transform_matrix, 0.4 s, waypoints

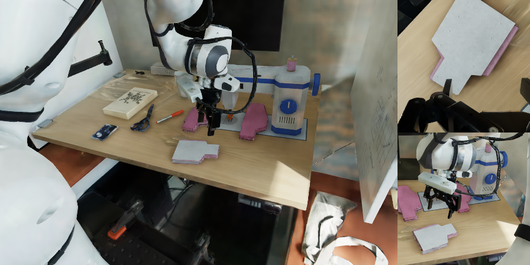R 576 113 78, -20 13 -97, 58 81 -1, 88. Camera -14 -303 610, 64 48 -60, 53 -84 -11
matrix: -0.787 0.584 -0.200 0.576 0.569 0.812 0.133 0.113 0.240 -0.009 -0.971 0.078; gripper: 0.088

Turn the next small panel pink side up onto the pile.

matrix: -0.447 0.813 -0.373 0.560 0.626 0.583 0.519 0.091 0.639 -0.001 -0.769 0.070
